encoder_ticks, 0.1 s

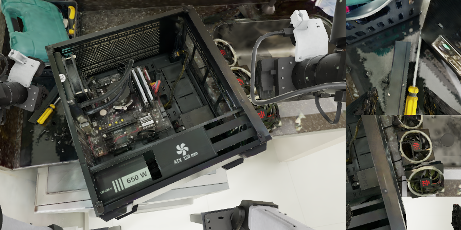R joints -13 76 100 -85 -5 -11, 271 -273 317, 48 -1 -88, -1 -100 0, 94. L joints 15 102 70 -30 17 37, 420 292 90, 49 -17 -85, -44 -90 -8, 46. Camera 54 -1 725, 37 -11 -92, -14 -99 7
1902,2918,3183,1079,1989,1921,94,2217,3212,2844,1702,2236,2474,46

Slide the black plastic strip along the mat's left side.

1902,2918,3183,1079,1989,1921,94,2224,3262,2851,1754,2273,2516,46
